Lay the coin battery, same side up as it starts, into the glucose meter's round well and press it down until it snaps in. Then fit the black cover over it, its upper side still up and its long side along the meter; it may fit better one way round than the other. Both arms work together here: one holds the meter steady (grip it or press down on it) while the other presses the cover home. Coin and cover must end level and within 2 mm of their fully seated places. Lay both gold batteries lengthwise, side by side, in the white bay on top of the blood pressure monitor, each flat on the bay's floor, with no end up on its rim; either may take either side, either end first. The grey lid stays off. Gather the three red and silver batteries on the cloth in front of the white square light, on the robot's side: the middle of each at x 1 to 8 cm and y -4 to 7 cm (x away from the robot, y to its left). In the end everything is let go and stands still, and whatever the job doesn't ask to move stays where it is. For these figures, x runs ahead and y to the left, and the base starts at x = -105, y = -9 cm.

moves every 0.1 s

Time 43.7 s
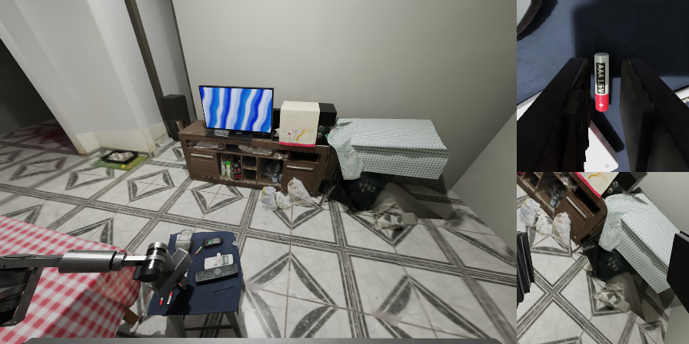C535 R628515319499547588577443531072e676527272 L418700329496600507461505408015e359601298 E500536

L501503501
L501503501
L502502501
L502502501
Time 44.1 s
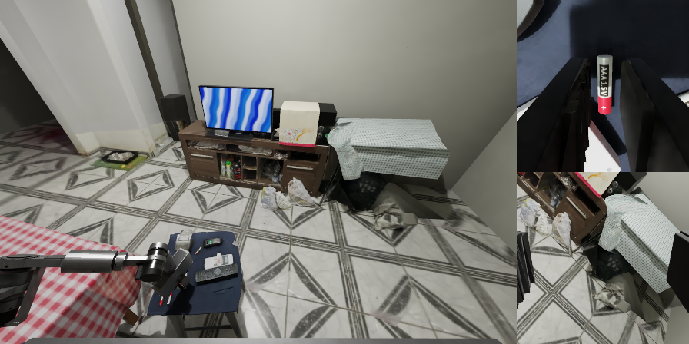C535 R628515319499547588577443531072e676527272 L418701329495600507462505408015e360601298 E500536

L501502501
L500503500
L500503500
L500502500
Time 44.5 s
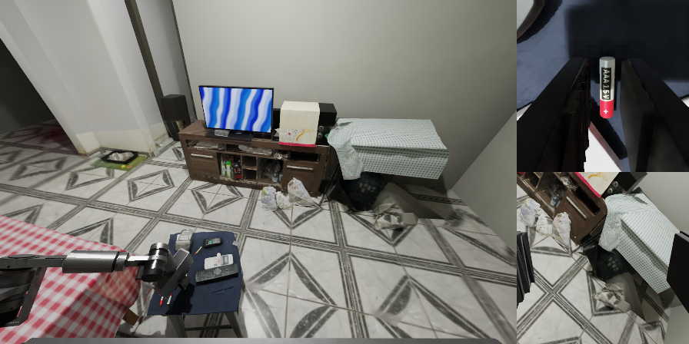C535 R628515319499547588577443531072e676527272 L419702330496600507462505408015e360601299 E500536

L500502499
L500503499
L501503500
L500503500
